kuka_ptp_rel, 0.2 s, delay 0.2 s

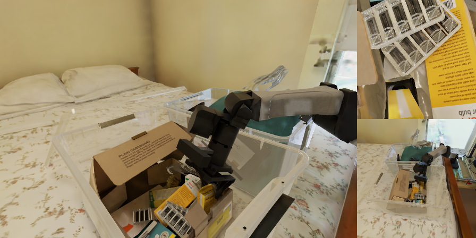R joints 49 152 148 -65 -13 -30, 350 431 42, 7 41 -91, 99 -15 0, 46. Camera 106 770 445, 68 -61 -41, -67 -74 -1

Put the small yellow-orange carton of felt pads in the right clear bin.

PTP_REL {A1 -0.07, A2 0.45, A3 1.11, A4 -0.60, A5 -0.04, A6 -0.07}
GRIP(41.2)
